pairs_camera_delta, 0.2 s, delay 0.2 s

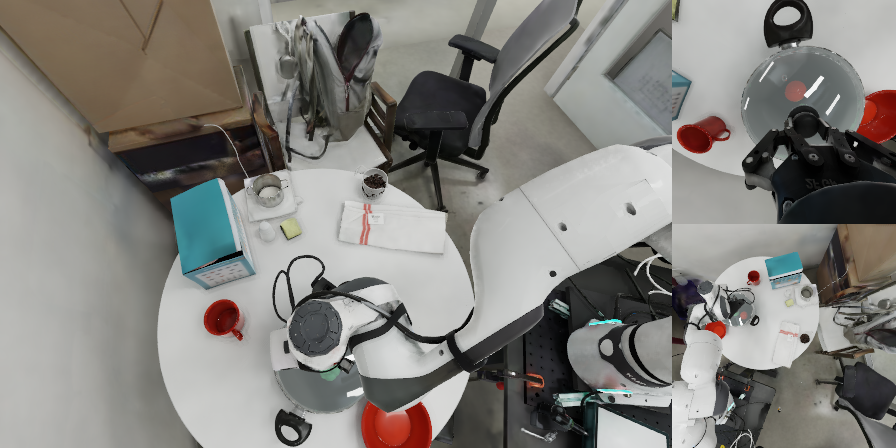R -24 287 699, 1 45 89, 82 51 -27, 46. Camera 903, 1 -46 -89

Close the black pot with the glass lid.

position x=-3 y=+2 z=+0 rotation rx=-0.4 ry=-0.7 rz=+0.5 grip=-40
